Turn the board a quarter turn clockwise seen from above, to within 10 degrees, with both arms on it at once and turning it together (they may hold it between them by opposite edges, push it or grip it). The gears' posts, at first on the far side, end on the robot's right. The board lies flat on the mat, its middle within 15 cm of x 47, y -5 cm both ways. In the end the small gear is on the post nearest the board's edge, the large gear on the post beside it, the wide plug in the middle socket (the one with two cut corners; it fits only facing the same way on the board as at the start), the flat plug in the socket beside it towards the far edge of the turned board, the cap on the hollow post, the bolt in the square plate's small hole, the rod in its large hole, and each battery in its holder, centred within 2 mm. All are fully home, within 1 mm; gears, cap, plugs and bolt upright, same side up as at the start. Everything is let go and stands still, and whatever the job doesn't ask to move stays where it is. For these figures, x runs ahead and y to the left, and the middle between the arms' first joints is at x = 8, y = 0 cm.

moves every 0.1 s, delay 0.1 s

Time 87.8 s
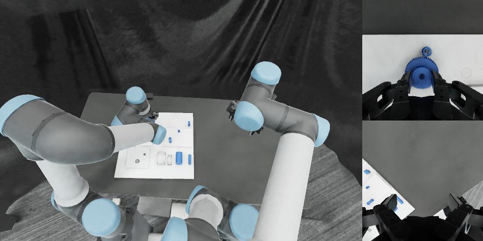C558 R558685360499600501572501431085 L456748409505598521600496497031

L501504503491500502490
L501503504488500503490
L501502504485500504490
L501502504484500504490
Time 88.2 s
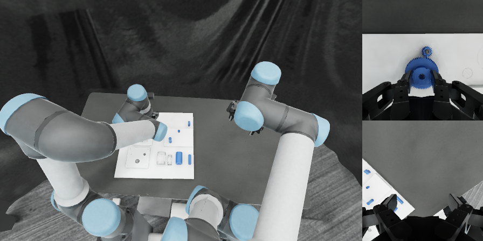C558 R558685360499600501572501431085 L456749409503599514600497497031

L501502503484500504490
L501502502488500503490
L500503501492500502490
L500507501495500501490
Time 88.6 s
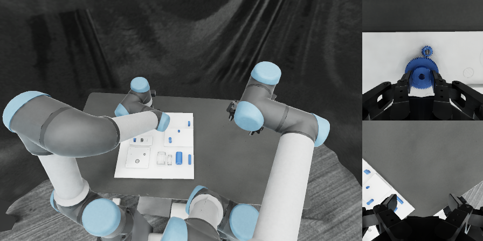C558 R558685360499600501572501431085 L457749410500600502600500497031

L500512500
L500514500
L500514500
L500511500
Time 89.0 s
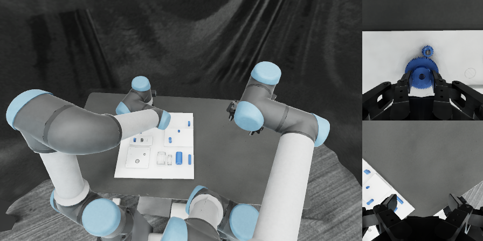C558 R558685360499600501572501431085 L457751410500600500600500497031

L500508500
L500506500
L500504499
L499503499
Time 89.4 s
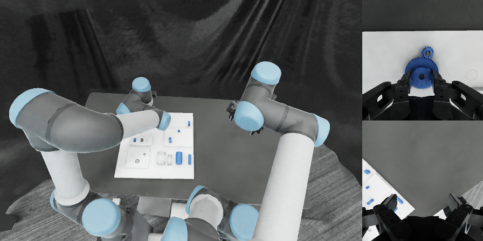C558 R558685360499600501572501431085 L457752410500600500600500497031

L499503499
L499503499
L500502499
hold
hold
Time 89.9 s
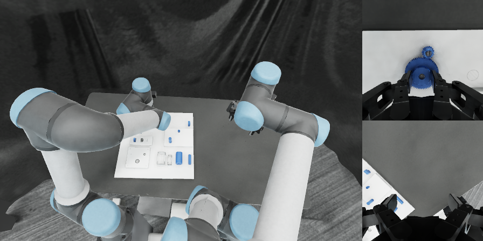C558 R558685360499600501572501431085 L457753410500600500600500497031

hold
hold
L500500500500500500514
L500500500500500500510
L500492500500500500510
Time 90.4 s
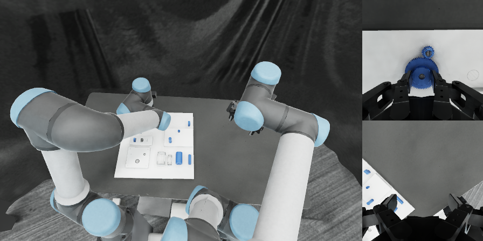C558 R558685360499600501572501431085 L457753410500600500600500497031

L500483500500500500510
L508479500500500500509
L517476500
L539480499501500500495
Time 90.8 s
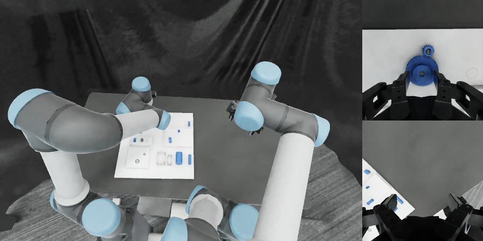C558 R558685360499600501572501431085 L457751409500600499600500497041

L559485497501500499495
L577490496501500499492
L589493494501499499492
L596495493501499500495
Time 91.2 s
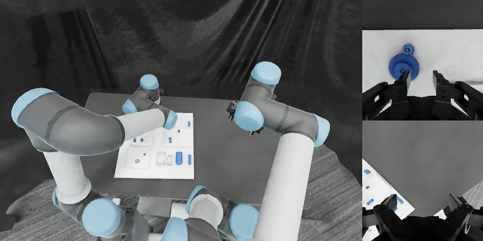C558 R558685360499600501572501431085 L471748409500600500600500498036

L600497492
L600498492
L599498492
L583499494
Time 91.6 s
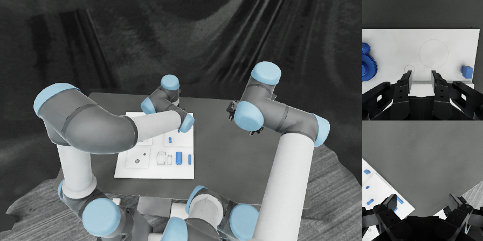C558 R558685360499600501572501431085 L494747408500600500600500499032

L568500495
L546500497
L528500499
L516499500
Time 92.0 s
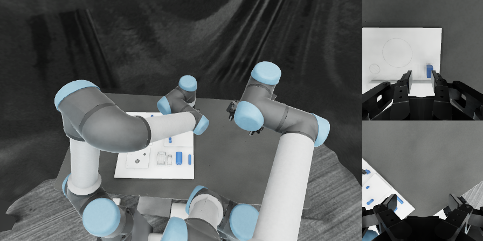C558 R558685360499600501572501431085 L509748407500600500600500499032

L509499501
L505498501
L504498501
L502498501
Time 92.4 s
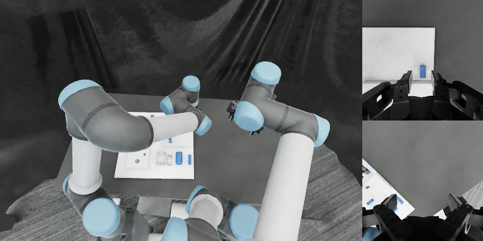C558 R558685360499600501572501431085 L511748407500600500600500499032

L502499501
hold
hold
hold
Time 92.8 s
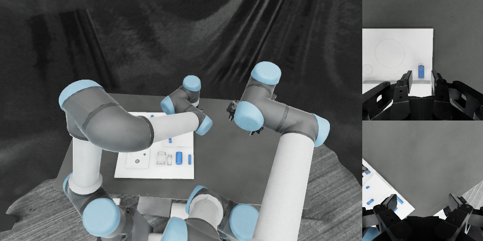C558 R558685360499600501572501431085 L511747407500600500600500498032

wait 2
L499505499
L499510499
L499515499
L499519499
L499517499500500500487
L498514499500500500487
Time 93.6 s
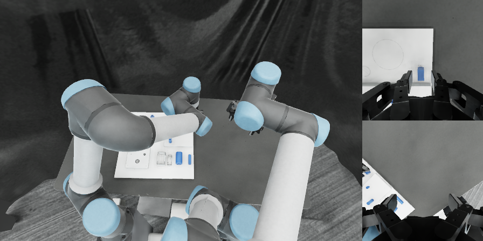C558 R558685360499600501572501431085 L511750407500600500600500498032

L498510499499500500487
L498506499
L498504499499500500495
L498503499
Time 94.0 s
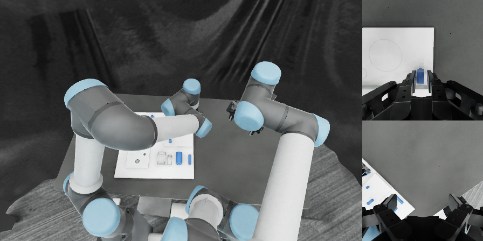C558 R558685360499600501572501431085 L511752407500600500600500498019

L498502499
hold
hold
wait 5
L501499501501500500481
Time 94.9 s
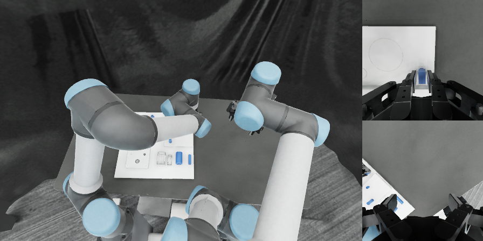C558 R558685360499600501572501431085 L511753407500600500600500498019

L501499501501500500481
L501499500501500500481
hold
L496491498500500499488
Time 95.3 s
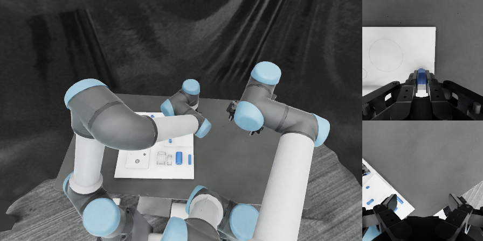C558 R558685360499600501572501431085 L511753407500600500600500499011

L492483496499500499489
L472479490496500497489
L453478484494500495490
L432482477492500493490
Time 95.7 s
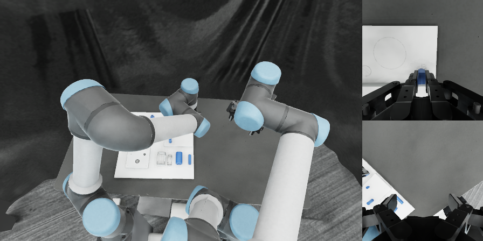C558 R558685360499600501572501431085 L507750406501600499600499499011

L418488472490500491490
L408492468490500490490
L403495466489500489490
L401497465489501489490
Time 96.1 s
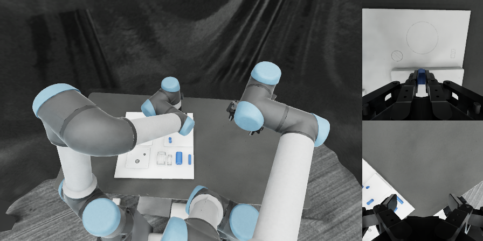C558 R558685360499600501572501431085 L487747398508599491600491499011

L400498465489501489490
L402500465489501489490
L403503466489500489490
L419507471491500491490
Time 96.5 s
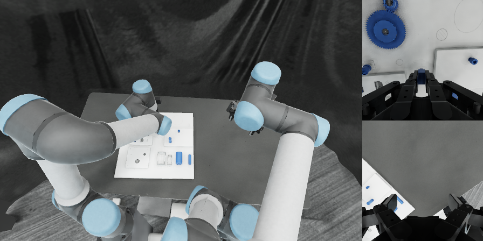C558 R558685360499600501572501431085 L464747390517597482598482499011

L435510476493500493490
L457508484495500495490
L474505490497500497490
L486502494
